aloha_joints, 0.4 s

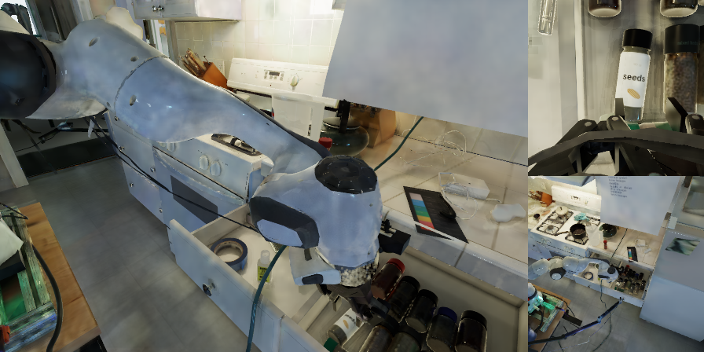R joints -48 64 -14 -62 32 134 106, 476 -666 97, 26 -7 -96, 1 -100 7, 44. Camera 128 -758 565, 64 60 -48, 70 -72 2
[-0.840, 1.119, -0.240, -1.075, 0.557, 2.335, 1.852, 0.50]

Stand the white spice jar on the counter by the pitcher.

[-0.838, 1.133, -0.242, -1.059, 0.555, 2.341, 1.856, 0.50]
